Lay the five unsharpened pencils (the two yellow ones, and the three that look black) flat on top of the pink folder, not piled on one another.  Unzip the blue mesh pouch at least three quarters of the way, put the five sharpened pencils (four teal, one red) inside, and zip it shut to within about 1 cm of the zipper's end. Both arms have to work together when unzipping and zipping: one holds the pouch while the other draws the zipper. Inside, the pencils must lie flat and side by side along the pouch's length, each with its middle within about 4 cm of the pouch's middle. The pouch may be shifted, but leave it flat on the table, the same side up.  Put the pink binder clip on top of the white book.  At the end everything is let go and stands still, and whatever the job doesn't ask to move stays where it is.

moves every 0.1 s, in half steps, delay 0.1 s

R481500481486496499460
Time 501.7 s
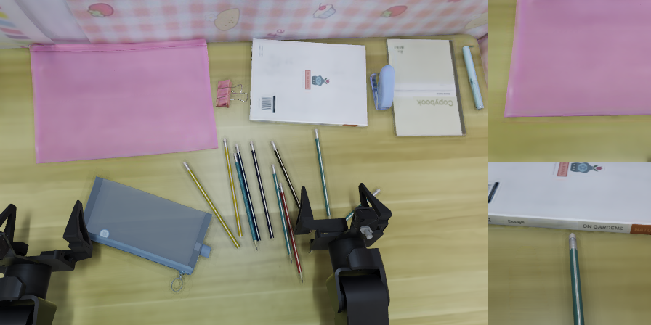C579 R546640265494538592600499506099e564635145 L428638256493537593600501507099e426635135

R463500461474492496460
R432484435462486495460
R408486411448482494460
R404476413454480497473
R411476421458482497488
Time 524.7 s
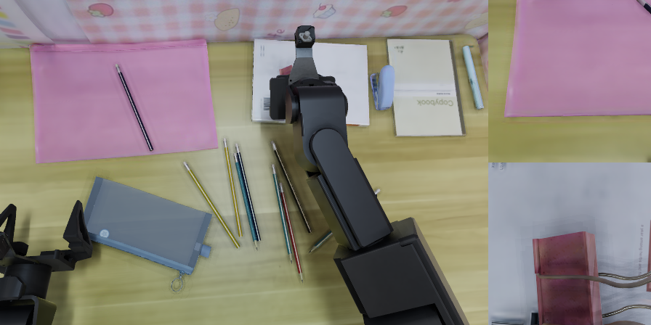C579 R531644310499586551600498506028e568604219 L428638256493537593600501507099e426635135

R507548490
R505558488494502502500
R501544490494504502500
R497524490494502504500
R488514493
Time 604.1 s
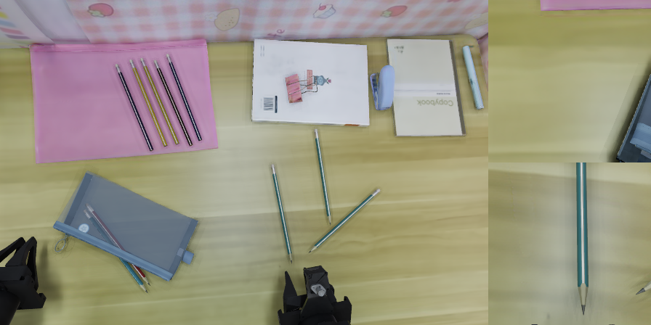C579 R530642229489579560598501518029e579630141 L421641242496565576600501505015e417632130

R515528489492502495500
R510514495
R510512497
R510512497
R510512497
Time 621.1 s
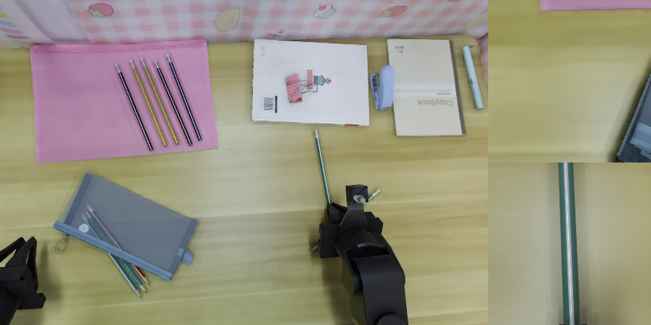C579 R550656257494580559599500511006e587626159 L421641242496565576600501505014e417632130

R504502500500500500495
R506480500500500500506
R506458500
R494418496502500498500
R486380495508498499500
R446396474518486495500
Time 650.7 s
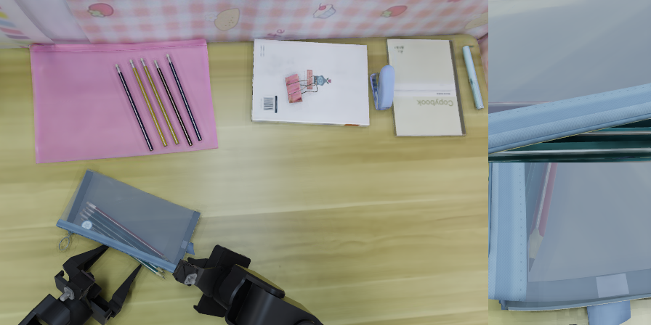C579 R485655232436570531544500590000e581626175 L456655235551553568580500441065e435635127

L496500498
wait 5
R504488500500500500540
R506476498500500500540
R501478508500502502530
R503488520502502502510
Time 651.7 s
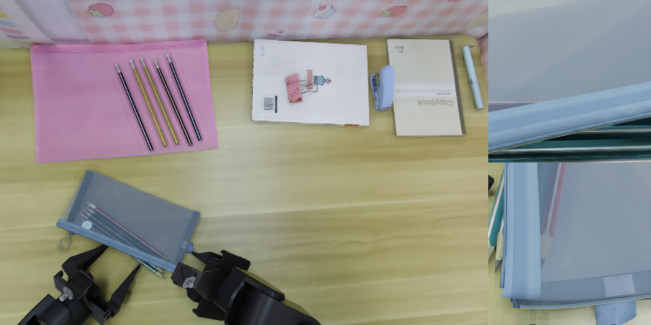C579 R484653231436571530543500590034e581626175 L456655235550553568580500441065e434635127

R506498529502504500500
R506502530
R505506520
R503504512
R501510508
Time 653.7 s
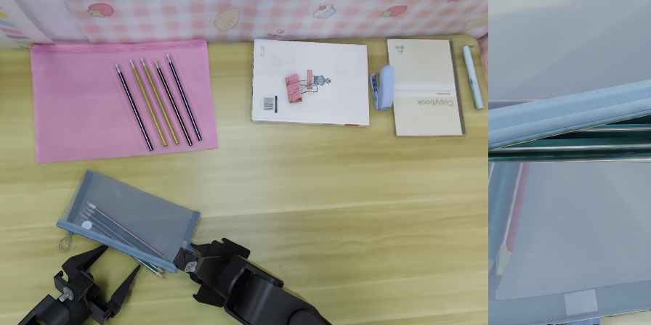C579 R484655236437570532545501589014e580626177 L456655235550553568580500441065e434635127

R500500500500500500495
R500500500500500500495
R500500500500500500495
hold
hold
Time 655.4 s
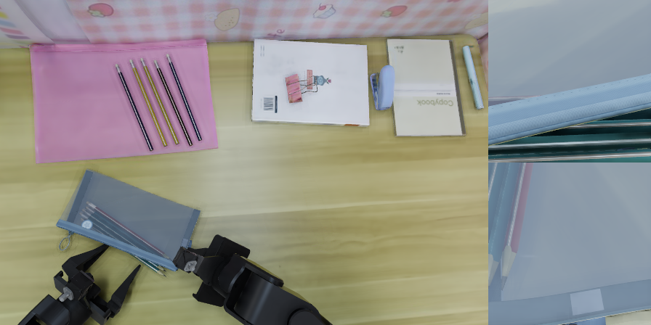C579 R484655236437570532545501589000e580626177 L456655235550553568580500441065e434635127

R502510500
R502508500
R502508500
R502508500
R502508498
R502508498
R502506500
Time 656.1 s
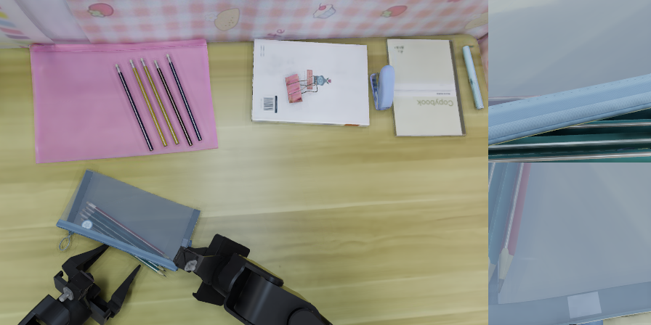C579 R484655237436570533546500589000e579626177 L456655235550553568580500441065e434635127

R502506500
R502506500
R502506500
R504506500
R504506500
R502506500
R502506500
R504506500
R504506500
R502506500 L502498506502498500500
R502506500 L505498514504494498500
R502506500 L507500519504494496500
R502506500 L509500519504494496500
R502506500 L511502517
R504506500 L513502515502490496500e510502501
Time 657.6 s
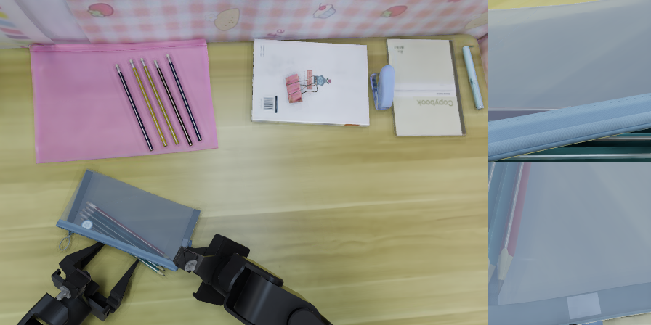C579 R484655237436570533546500589000e579626177 L455654237548550572583501444065e435635127

R502506500 L509500517502484498500e516500495
R504506500 L518504505500486500500
R504506500 L516502501500482498500
R502506500 L518500501500480496500
R504506500 L516500501500482498500e523498484
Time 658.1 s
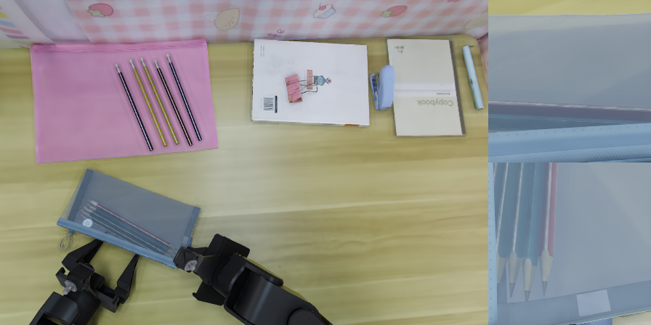C579 R484655237436570533546500589000e579626177 L455655240537548580591501458065e440635126

R504506500 L514500499500490498500e503498488
R502506500 L518500495
R502506500 L504500498
R504506500
R504506500
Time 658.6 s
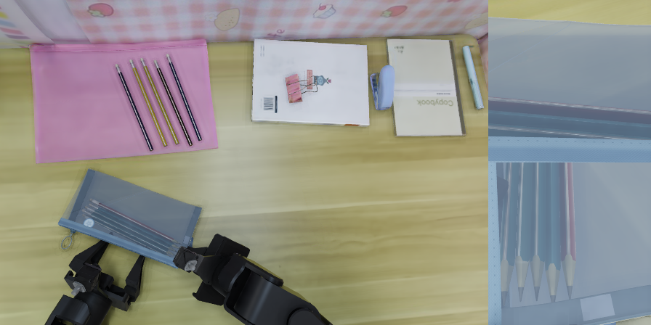C579 R484655237436570533546500589000e579626178 L457654240532547582593499464065e444635124

R502506500
R502506500
R504506500
R504506500
R504506500
R502506500
R502506500
R504506500
R504488502
R506468506
R510462527500496500500
R514458551502492500500
R526462586504492496500
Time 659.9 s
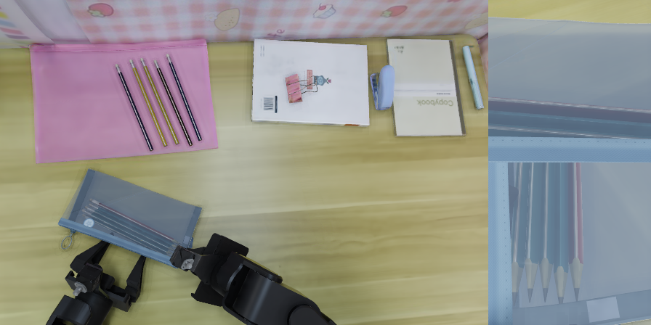C579 R484653238436572528543502590000e579625181 L458654240532547582593499464065e444635124

R535480599500492494500
R520498588499494492500
R499506574500498494500
R467510546
R438510528
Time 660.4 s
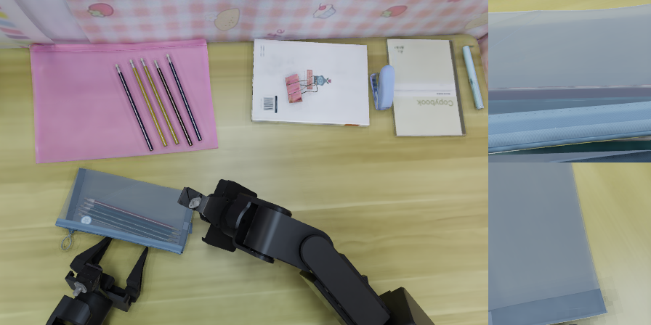C579 R486650258438574526538500592000e577618197 L457654240532547582593499464065e444635124

R443512512
R465514508
R492520505
R496524500
R498518496
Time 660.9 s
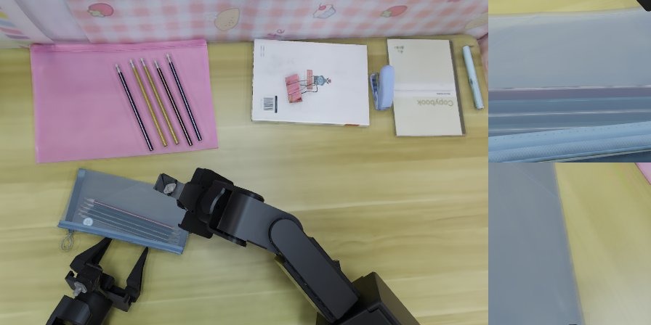C579 R477654262436573526537500593000e569618202 L457654240532547582593499464065e444635124

R500512494
R501510492
R501510492
R501510492
R501510492
R501508492
R501508492
R501508492
R501508492
R503508492
R503508492
R503508492
R502496496498496498500
R502482500498494498500
R501484512500484500500
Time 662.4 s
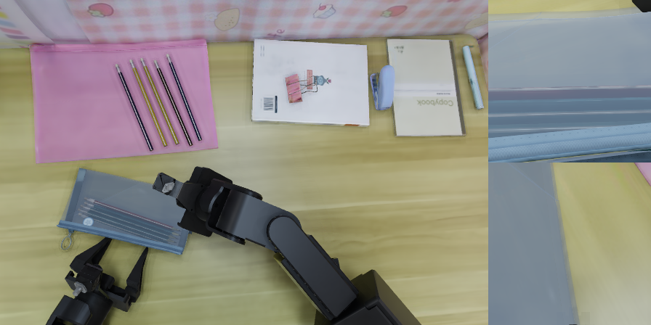C579 R477654263437574525536500593000e568617203 L457654240532547582593499464065e444635124

R498490522500474502500
R506496527500486498500
R510494523
R502498502
R500502500
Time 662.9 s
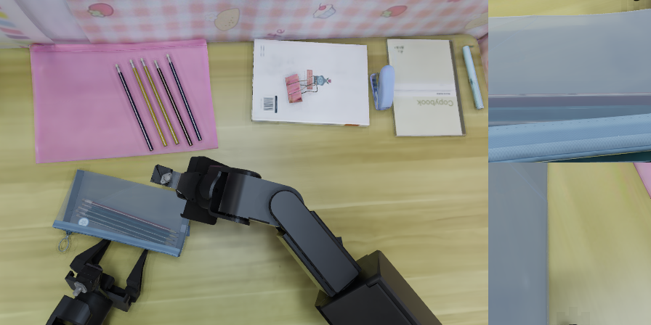C579 R477654265436575516524500597000e568613210 L457654240532547582593499464065e444635124

R500506500
R502510502
hold
hold
R500496500
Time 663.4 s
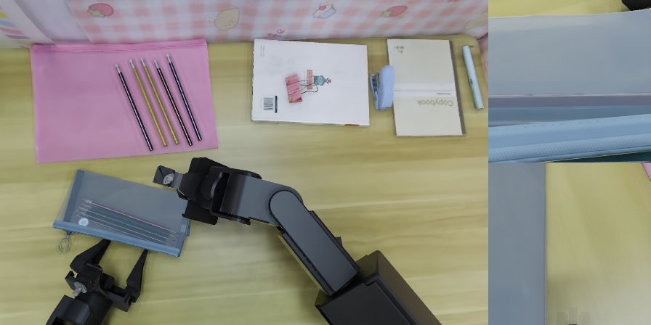C579 R477656265435574516524500597000e568613209 L457654240532547582593499464065e444635124

R500496500
R500496500
hold
hold
R500496500
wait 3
R498498496 L500500502500498500500
R499498492 L500500502500494500500
R497498490 L500500504500492500500
R497498490 L502500502500492500500e486498495
R497498490 L506500502500492498500e478498494
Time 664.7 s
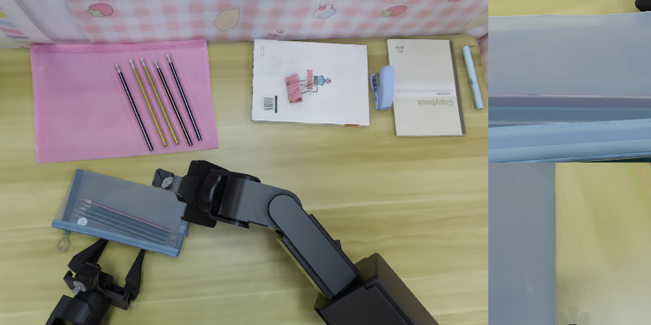C579 R476656264435574516524500597000e568614208 L456654241528547584595500469065e444635124

R497496490 L514504495500498500500
R497496490 L502504496498494500500
R499496490 L504502498498494500500
R498496494 L504502498e486498497
L508502497e484498497
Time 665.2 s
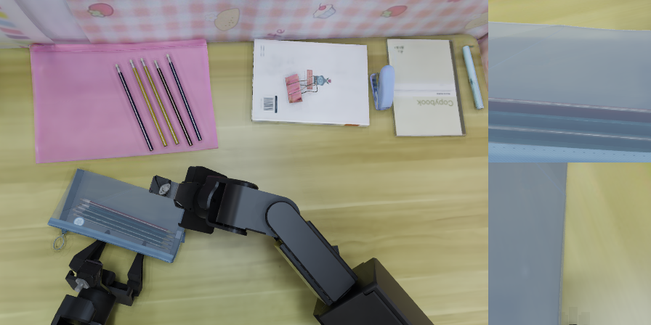C579 R475656261435574516525501597000e568615207 L456654242522547585597500475065e443635124

R500496498 L512502495
R500496498 L506502494
R500496498 L506502494
R500496500 L504502496
L504502496
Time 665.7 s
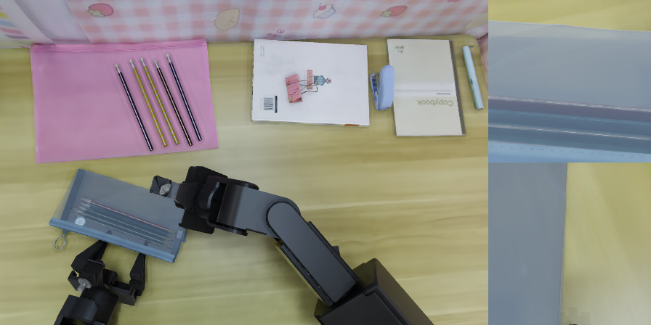C579 R476656261435574516525500597000e568615207 L457654242522547585597500475065e442635124

L504500498
hold
hold
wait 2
R500472502 L495502484
R502448504 L490502467
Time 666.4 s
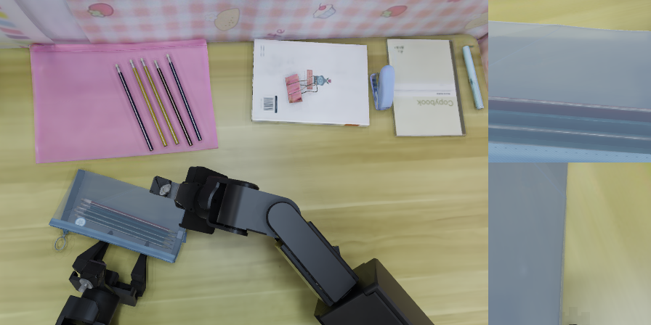C579 R476655261435575516524500597000e568615206 L457654242523547585597500474065e441635123

R504430494500512500535 L481494455
R517428491500526496535 L475486452e465484451
R521438455498542496526 L467452462502498502495e459484459
R525458428495556492507 L462424469504500504495
R509466428498542496500 L464416493510498503492
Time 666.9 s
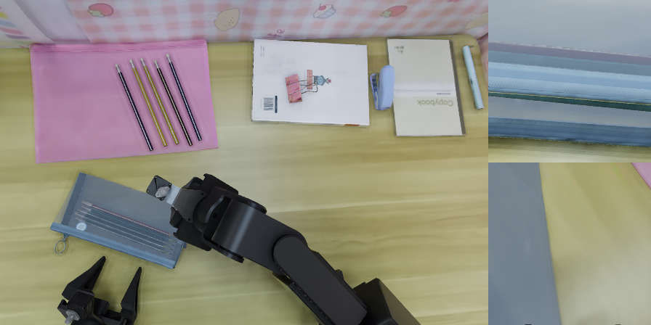C579 R482644256449581528549500587034e570619200 L455651230525550583596498473062e436632114

R490460449500524504500 L464432505508496503492
R487468485502512504500 L469464508506496504492
R490484497502504504500 L479476511508496505492
R496498502 L487486509504498502492
R496500502 L487486509504498502492
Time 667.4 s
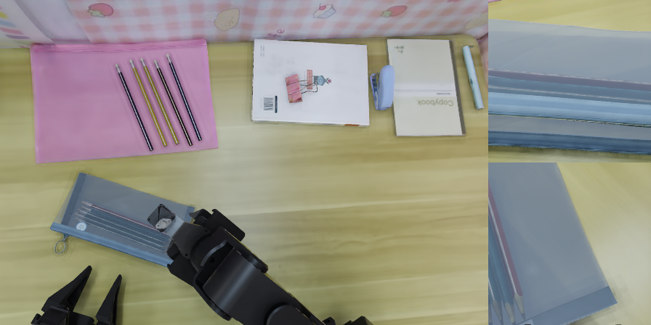C579 R483639248455582536562500578034e568626190 L452643229525549584596498473046e434631112

R494500504 L485486509504496502492
R494500504 L485486511506496502493
R496500502 L489488509
L493492508
L496494506
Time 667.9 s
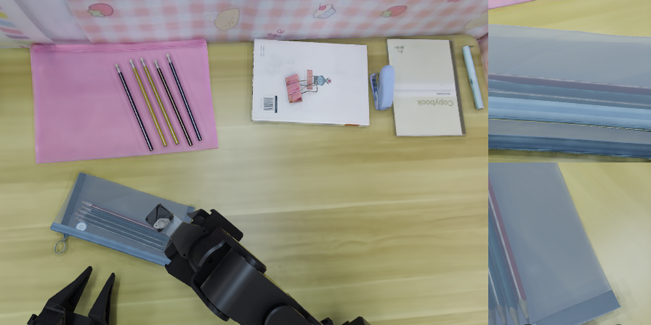C579 R482639248455582536563500578034e567626190 L451642230524548585596499474036e434631112

hold
hold
L492506501496502502500e491502507
L470518506484508505500e476504522
L437530510473512506500e455506541
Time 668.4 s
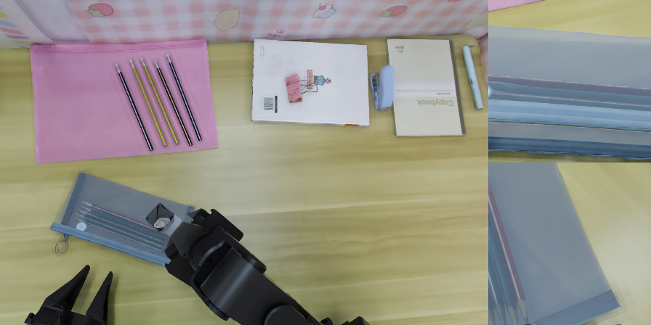C579 R483639248455582536563500578034e567626190 L450642230525550583596499472036e432631114

L405528515471510510500e442506554
L393530510467510514500e440502554
L403516507475506512500e451500547
L431508507485502507500e470498530
L472512500492500499500e487498511
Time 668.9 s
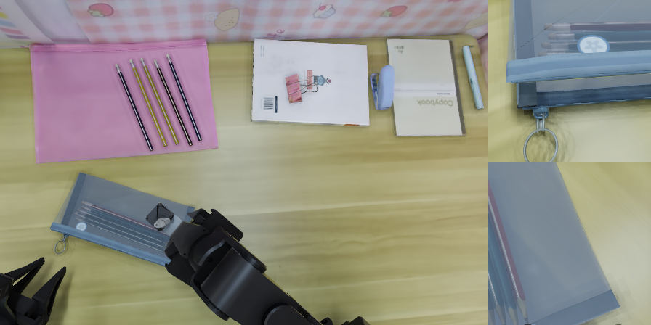C579 R483639248455582536563500578034e567626190 L429644232527569567592502462036e421632125

L494516498
L502516496
L502514496
L502514496
L502514496
L502512496
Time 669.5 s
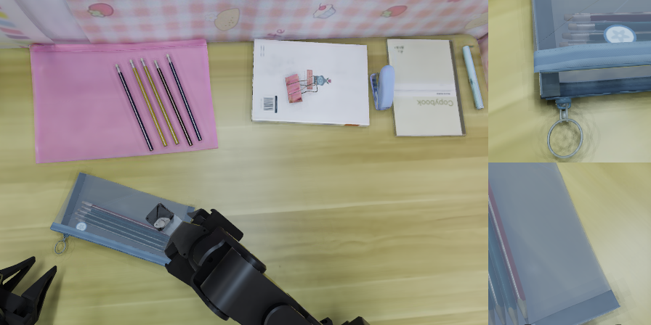C579 R483639248455582536563500578034e567626190 L427644232526570566592501462036e419632126

L502508496
L502504498
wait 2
R488516503500504500500 L507510515503502510500
R475534508500510500500 L514520531509504521500
R464546501498508500500 L521524538509506521500
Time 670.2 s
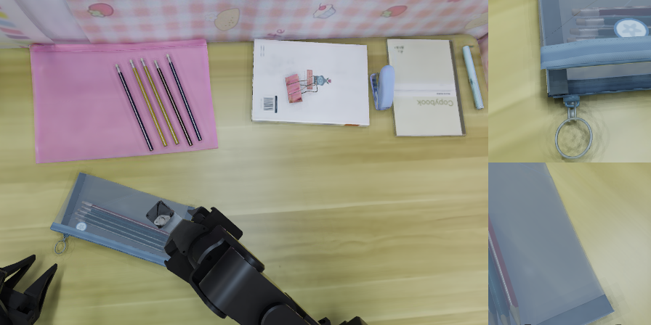C579 R482640250456581539566500575034e565627189 L426647233522571567592507462036e419632127

R466548500498508500500 L525518542509506517500
R478540496 L520518528505504508500
R486534493 L513520513
R496526496 L506524506
R496526494 L506524504
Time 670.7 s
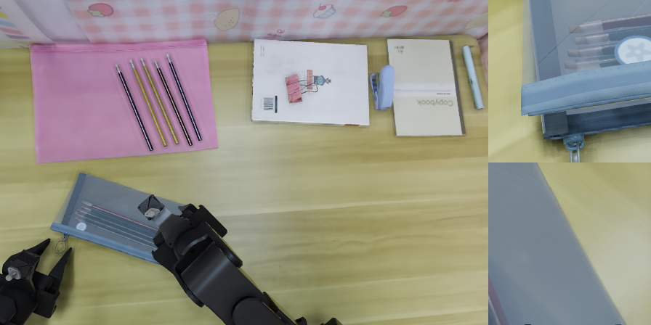C579 R477649251458581541571501571034e560629187 L428652239517570570590518460036e421633130

R497528492 L506516502
R499528492 L506508500
R498528494 L506502500
R498530494 L506500502
R500522494 L506500502
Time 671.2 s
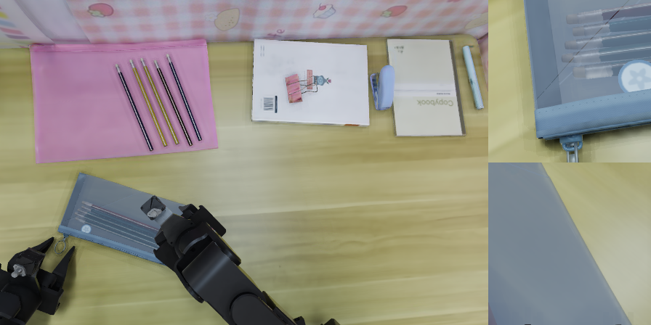C579 R476653251457580541570501571034e560629186 L428654239518570569590518459036e421633130

R503518490 L506502500
R503518490 L506502500
R503518490 L506502500
R501518490 L506502500
R501518490
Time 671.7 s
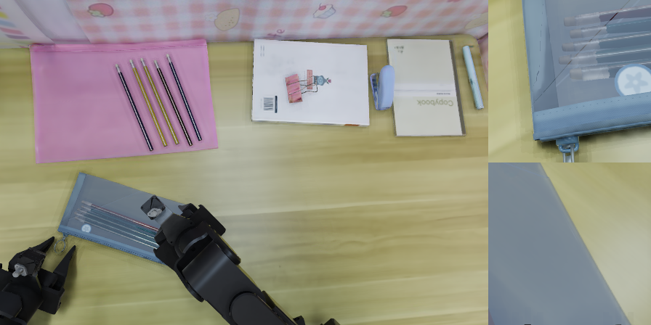C579 R476653252457580542570501571034e560629186 L429654239517570570590518460035e421633130

R501516490
R503516490
R503516492
R503516490
R503516490
R503516490
R503516490
R501516490 L502504500
R501516490 L502506500
R503516490 L502508500500502502495
R503516490 L502506500500500502495
R503516490 L500506498498500500490
R503516492 L498506498498500500490
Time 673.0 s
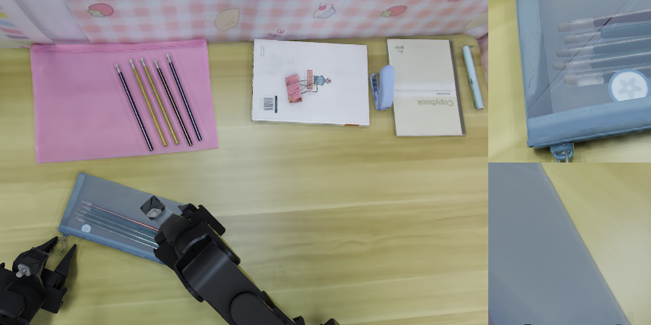C579 R476653252457580542570500571034e560629186 L430654240518569570589519459029e421633130

R503516490 L496506498498500500490
R503516492 L494504498498498500490
R503516490 L494504498498498500490
R503516490 L496502500500500500493
R503516490 L496502500500500500494
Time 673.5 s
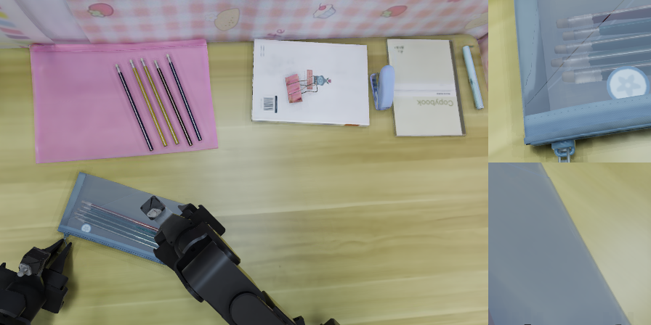C579 R476653252457580542570500571034e560629186 L430655240517570570589519459010e421633130

R503516490 L496502500498500500495
R503516490 L498502500500500500495
R503516490 L498504500500500500495
R501516490 L500504498498500500495
R503516490 L498504500498500500505
R503516490 L500498500
R503516490 L498494498
R503516490 L498494498
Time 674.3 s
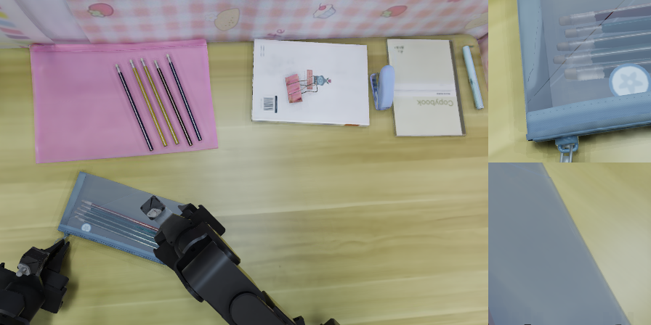C579 R476653252457580542570500571034e560629186 L429655240517570570589519459007e421633130

R503516490 L498494500
R503516492 L498494500
R503516490 L498494500
R503516490 L498494500
R503516490 L498494500
R503516492 L498494500
R503516490 L498494500
R503516490 L498494500
R503516490 L498494500
R503516492 L498494500
R503516492 L498494500
R503516490 L498494500
R503516490 L510492497
R503516490 L523492494
R503516492 L543494485
R503516492 L564494478
